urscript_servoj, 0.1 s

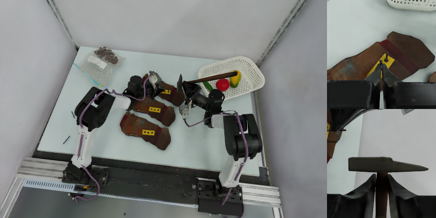R joints 11 112 49 56 -49 -95, 462 -107 165, 49 87 -8, 5 7 100, 20. L joints -24 131 71 45 31 7, 495 4 62, 56 -80 -22, -82 -57 1, 1. Camera -91 -43 955, 46 3 -89, 10 -99 2
servoj([0.1892, 1.9486, 0.8469, 0.9687, -0.8561, -1.6546]) # right
rq_move(196) # right
servoj([-0.4104, 2.2930, 1.2445, 0.7835, 0.5425, 0.1303]) # left
rq_move(251) # left

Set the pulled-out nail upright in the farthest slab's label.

rq_move(255) # right
servoj([-0.4128, 2.2922, 1.2562, 0.8074, 0.5574, 0.1314]) # left
rq_move(255) # left
